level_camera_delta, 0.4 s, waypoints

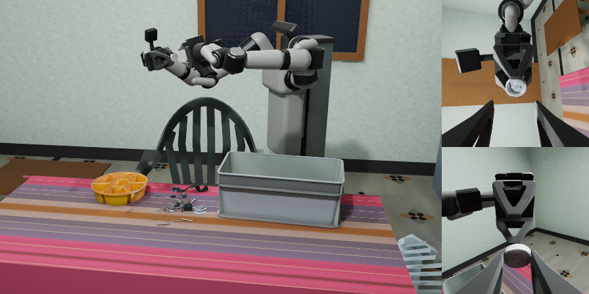R -169 282 1675, 66 -17 -73, -72 14 -68, 25. L -127 267 1633, -65 23 73, 25 96 -7, 39. Camera 829, 0 34 94, 100 0 0

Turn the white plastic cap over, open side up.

R500500500500500500490 L464512528500500499501
